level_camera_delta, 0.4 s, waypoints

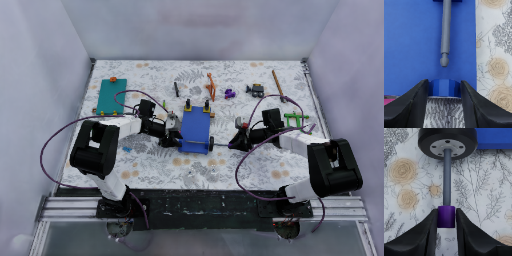R 154 874 432, -91 42 8, 10 2 100, 17. L -57 881 453, 90 42 -7, -7 -1 -100, 31. Camera 937, -1 86 50, 100 1 0

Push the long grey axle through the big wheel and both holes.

R486497503501500500483 L500500500500500500469
